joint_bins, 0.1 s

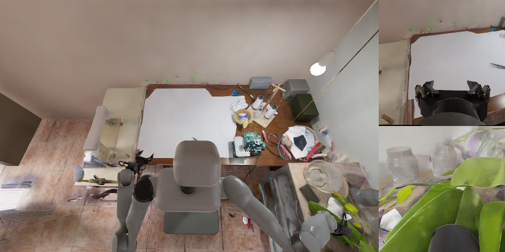R joints 22 -47 -93 71 130 8 33, -239 -980 198, -31 -78 -54, -93 36 0, 43. L joints 116 -70 -72 -137 -25 34 33, 298 326 201, 79 -24 -57, -27 -96 2, 89. Camera -121 -28 1427, 47 3 -88, 2 -100 -2

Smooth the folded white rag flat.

126 120 123 137 120 136 118 124 128 128 128 128 128 128 128 255
